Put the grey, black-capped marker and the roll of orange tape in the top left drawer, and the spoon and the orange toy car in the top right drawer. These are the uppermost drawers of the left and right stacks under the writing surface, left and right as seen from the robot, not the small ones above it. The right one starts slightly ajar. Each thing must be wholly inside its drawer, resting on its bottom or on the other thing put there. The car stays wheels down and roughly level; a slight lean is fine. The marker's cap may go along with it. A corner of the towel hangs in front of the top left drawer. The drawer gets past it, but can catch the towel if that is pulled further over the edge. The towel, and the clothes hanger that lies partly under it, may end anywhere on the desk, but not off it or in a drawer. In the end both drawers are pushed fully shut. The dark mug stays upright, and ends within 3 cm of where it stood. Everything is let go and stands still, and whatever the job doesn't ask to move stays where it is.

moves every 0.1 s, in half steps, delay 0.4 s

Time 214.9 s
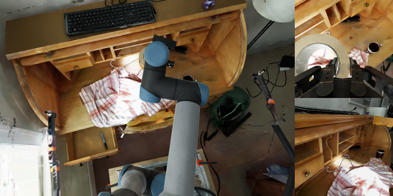C571 R519676356512588545594505467024

R475518472
R475518472500496500490
R472520471
R471522470
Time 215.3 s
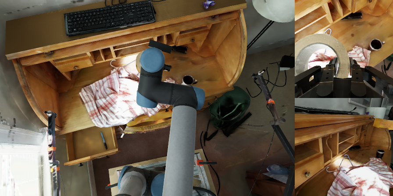C571 R516678353511589545595504468024

R469524468500496500490
R469524468
R468524467499496499490
R468524467
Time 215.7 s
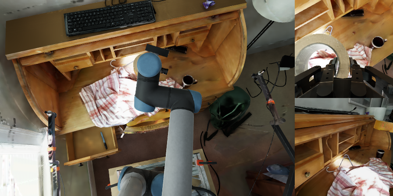C571 R513681350510589545595504469024

R475520474
R475520474500496500490
R473520473
R472522471500496500490
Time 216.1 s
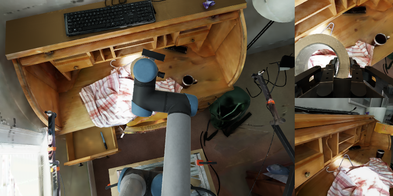C571 R509684346510589545596504471024

R471522470
R469524468500496500490
R469524468
R468526467500496500490
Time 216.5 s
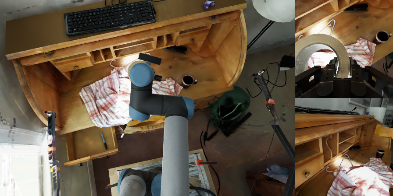C571 R506687343510589545596504472024

R468526467
R475520474
R475520474499496499490
R475520474
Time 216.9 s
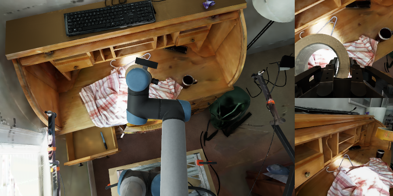C571 R502690340509589544596504474024

R472522471
R471524470500496500490
R469524468
R471524467500496500490
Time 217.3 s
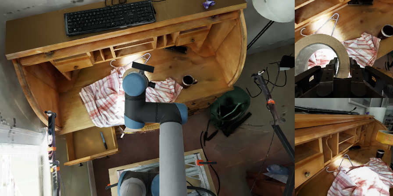C571 R499693337508589544597503475024

R471524467
R469526468500496500490
R476520473
R475520474
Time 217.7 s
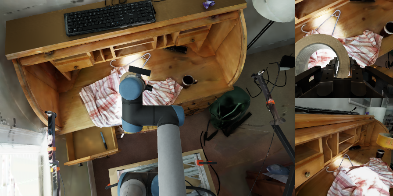C571 R495696334508589544597503476024

R476522473500496500490
R472522471
R471524470499496499490
R469526468
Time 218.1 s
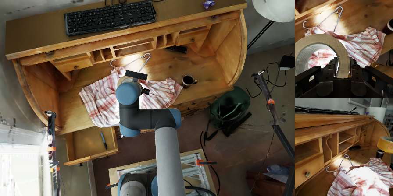C571 R492699331507590544597503478024

R469526468499496499490
R469526468
R471526467500496500490
R477522475
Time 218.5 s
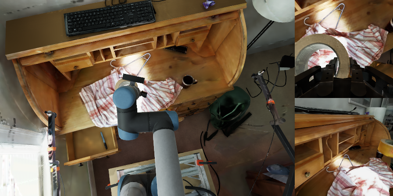C571 R489701328507590544598503479024

R477522475
R477522475500496500490
R475524472
R473526470500496500490
